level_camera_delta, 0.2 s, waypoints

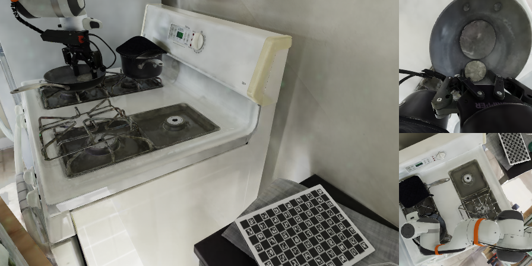R -422 357 956, 0 100 0, -96 0 28, 75. Camera 410, 2 53 85, 100 -4 0

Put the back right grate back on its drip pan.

R499500498500500500501
